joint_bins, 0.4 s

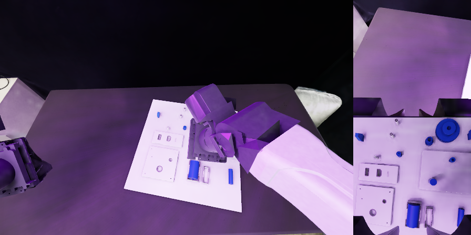R joints 26 101 87 -56 7 35, 332 -82 128, 35 3 -94, -16 -98 -10, 45. L joints 13 74 65 -40 3 3, 319 313 182, 65 9 -75, 14 -99 0, 24. Camera 210 -1 554, 52 -5 -85, -9 -100 0

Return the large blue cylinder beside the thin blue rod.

132 152 133 120 128 137 153 128 128 128 128 128 128 84
